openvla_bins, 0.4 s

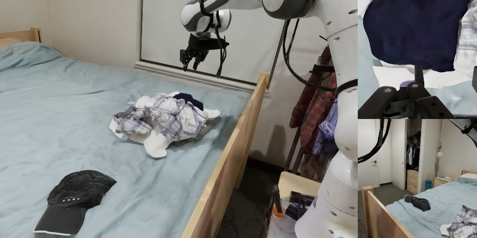R 51 -233 1151, -21 72 66, -84 21 -50, 51. Camera 601, 9 -89 -45

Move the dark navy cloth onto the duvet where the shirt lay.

124 143 144 128 128 128 147
